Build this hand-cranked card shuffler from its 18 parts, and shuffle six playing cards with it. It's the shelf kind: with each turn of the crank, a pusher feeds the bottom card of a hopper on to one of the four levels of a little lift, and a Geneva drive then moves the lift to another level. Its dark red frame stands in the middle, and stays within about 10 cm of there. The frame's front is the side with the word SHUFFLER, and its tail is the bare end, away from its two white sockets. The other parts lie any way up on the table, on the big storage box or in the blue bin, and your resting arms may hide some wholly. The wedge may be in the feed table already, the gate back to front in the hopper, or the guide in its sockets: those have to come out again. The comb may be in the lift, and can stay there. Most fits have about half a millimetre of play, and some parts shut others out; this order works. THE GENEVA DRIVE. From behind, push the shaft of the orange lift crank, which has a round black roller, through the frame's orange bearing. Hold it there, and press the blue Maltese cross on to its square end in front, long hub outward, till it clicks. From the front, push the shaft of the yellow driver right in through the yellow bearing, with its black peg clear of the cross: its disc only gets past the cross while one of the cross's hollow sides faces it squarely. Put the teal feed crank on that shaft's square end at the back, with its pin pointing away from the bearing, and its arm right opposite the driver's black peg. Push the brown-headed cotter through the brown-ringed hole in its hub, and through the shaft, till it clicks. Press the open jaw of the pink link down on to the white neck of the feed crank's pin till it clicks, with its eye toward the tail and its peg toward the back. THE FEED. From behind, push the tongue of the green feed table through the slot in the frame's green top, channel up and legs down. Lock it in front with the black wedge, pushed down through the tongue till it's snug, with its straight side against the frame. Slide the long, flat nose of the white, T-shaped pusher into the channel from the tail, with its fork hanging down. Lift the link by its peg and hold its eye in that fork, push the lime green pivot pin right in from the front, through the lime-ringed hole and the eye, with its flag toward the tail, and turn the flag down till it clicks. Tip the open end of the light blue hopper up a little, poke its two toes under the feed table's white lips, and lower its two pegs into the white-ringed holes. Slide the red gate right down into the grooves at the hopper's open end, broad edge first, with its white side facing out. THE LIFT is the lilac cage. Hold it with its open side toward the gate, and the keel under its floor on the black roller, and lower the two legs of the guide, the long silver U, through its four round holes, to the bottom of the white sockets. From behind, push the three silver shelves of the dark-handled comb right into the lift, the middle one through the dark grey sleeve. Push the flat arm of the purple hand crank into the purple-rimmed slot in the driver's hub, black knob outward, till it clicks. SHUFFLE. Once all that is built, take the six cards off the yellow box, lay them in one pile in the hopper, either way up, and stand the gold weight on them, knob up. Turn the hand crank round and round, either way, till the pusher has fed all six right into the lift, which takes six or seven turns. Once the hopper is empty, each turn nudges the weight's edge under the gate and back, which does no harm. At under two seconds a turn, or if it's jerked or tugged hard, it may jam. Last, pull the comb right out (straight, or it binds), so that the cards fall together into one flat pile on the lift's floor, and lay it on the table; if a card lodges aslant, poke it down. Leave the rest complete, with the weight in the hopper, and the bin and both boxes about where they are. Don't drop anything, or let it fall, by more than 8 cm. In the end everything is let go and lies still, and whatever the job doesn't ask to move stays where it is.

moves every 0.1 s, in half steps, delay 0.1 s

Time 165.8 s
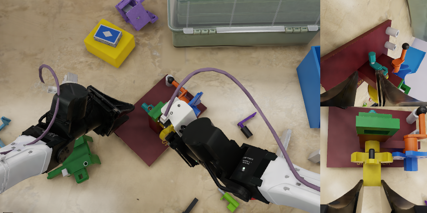C570 R513695302453566559569486571028 L479699321547565560545424547032

R499500502525500466490
R499502502520500472490
R498500504511502479490
R498500504507500483490
R498500504503500486490
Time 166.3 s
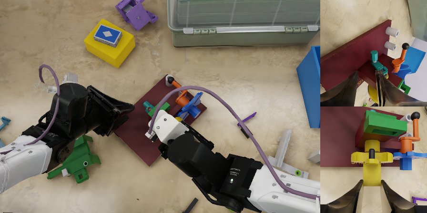C570 R513694302462563567566468568028 L479699321547565560545424547032

R498500504501500489490
R496500503501500489490
R498500504501500489490
R498500504501500489490
R498500504501500494490
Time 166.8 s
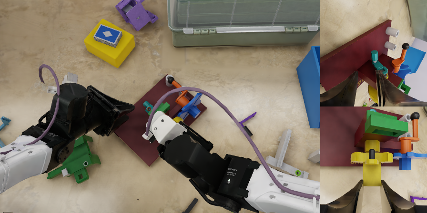C570 R513694302464564568565466568028 L479699321547565560545424547032

hold
hold
hold
hold
hold
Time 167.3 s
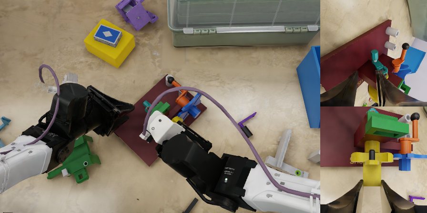C570 R512694302465565568564464568028 L479699321547565560545424547032

hold
L505502503
L509504505
L520506513503498499500
L531510519
L539514525
L546512529503500499500
L544496528505500498500
L541486522506500497500
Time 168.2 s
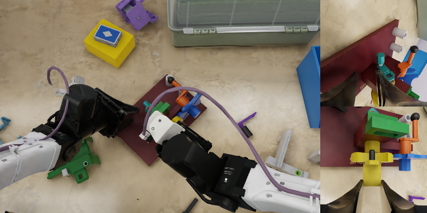C570 R512694302465565568564464568028 L483704321546567558546426550032

L534484509506500497500
L529486504506502497500
L528488503505502496500
L527490501505504496500
L524490502505504496500
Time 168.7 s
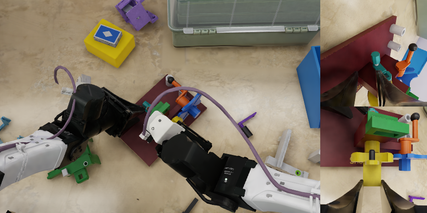C570 R512694302465565568564464568028 L486703321547567558546426549032

L524492502504504497500
L519492503
L518494505
L513492509505500498500
L510492515505498498500
L508492515504496500500
L509492516505498498500
L509492514
L510492515
L511492513
L510492512
L510492512
L510494512
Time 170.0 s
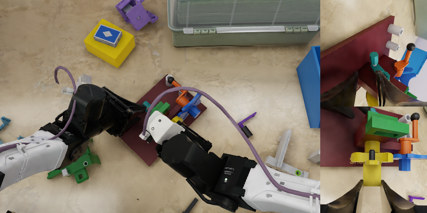C570 R512694302465565568564464568028 L486703321547566559545425548032

L508494511
L507494508
L505494503
L504498500
hold
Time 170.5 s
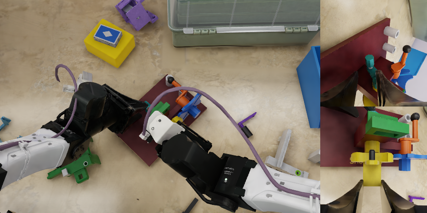C570 R512694302465565568564464568028 L487702323547564560544424547032

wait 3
R505504496499500497490 L496500503
R511510492497500494490 L493500505
R515514490496500491490 L480498508
R518518487494500490490 L468496508
R522522484493500487490 L460496506
R522522484493500487490 L465494502
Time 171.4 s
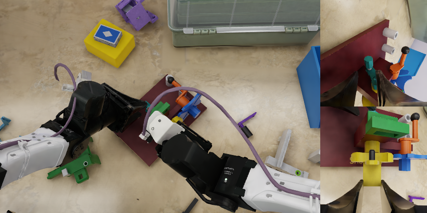C570 R512694302465565568564464568028 L486702324547564561543423547032

R518518487494500490490 L472494497
R515514490495500493490 L478492490499506502500
R511510492496500495490 L475492491
R507506495497500496490 L474492493
R506506494 L478494490
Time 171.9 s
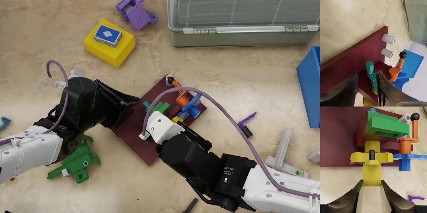C570 R512694302465565568564464568028 L482701326546564562543423547032

R505502496498500499490 L483496489
R501498498 L489496487
L490496488
L490496490
L490496490
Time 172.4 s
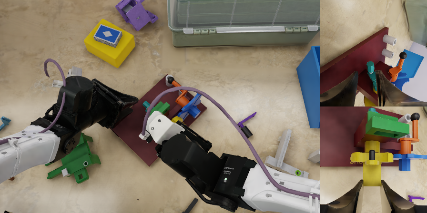C570 R512694302465565568564464568028 L481701326546564561543423547032

L491496491
L493500492
L496508491
L497510494
L497510494
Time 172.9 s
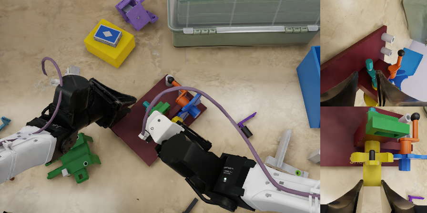C570 R512694302465565568564464568028 L480699326547564561544423546032

L497508496
L497506496
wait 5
R506506497498500499490 L491494495499500502500
R510514494496500495490 L484486487496500503500
R516522491495500493490 L479474489499500502537
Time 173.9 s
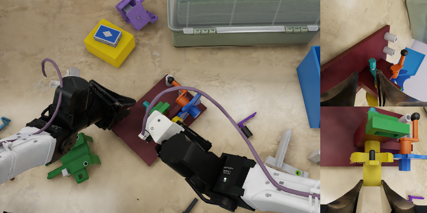C570 R512694302465565568564464568028 L480700325547565560545424547032

R520528488492500489490 L480466491500500500537
R523532487492500489490 L484472496500502500527
R519524490494500490490 L491486495
R515520492495500493490 L499494497
R513514493497500494490 L505492498
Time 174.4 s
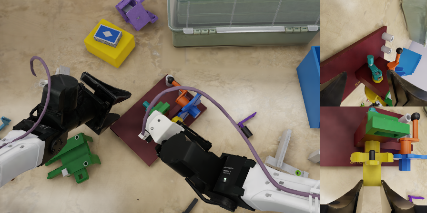C570 R512694302465565568564464568028 L476696324546565561544424548070

R509510496497500496490 L505490503
R506508497 L504488505
R504504497498500499490 L506486506
R503500499 L506486506
L505486507
